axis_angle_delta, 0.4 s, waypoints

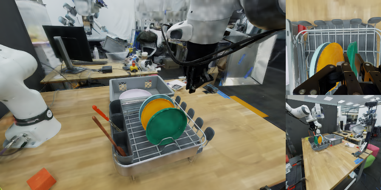R 473 313 297, 16 -18 -97, -99 2 -16, 17. Camera 180 578 496, 80 -24 -54, -28 -96 2

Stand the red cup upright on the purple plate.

position: -14.2 -1.0 -0.2; rotation: -0.09 0.04 -1.00 33.1; gripper: 1.8
